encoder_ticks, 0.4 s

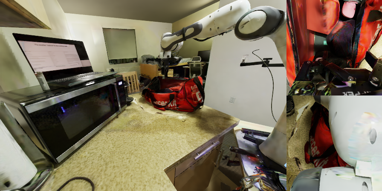R joints -18 28 0 -75 0 104 -24, 672 -212 217, 0 0 -100, -12 99 0, 88. Camera 347 613 408, 54 -76 -37, -83 -55 -7
1847,2366,2048,1192,2048,3233,1779,88

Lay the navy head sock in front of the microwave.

1841,2409,2050,1088,2051,3376,1766,88
